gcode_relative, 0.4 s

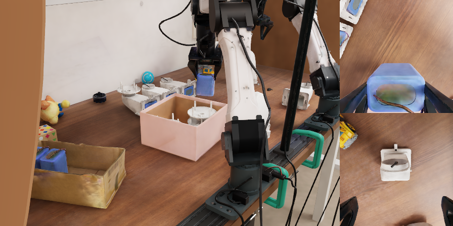R 400 -480 198, 14 -8 -99, -50 -87 0, 91. L 343 -85 141, 15 -26 -95, -88 -48 -1, 57. Camera -289 807 480, 61 -69 -40, -75 -66 -1

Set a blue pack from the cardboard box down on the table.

T1 G91 G1 X0.0 Y0.0 Z0.0 A0.0 B0.0 C0.0 S91.7
T2 G91 G1 X-0.9 Y0.9 Z-30.8 A0.1 B0.0 C-0.5 S15.1
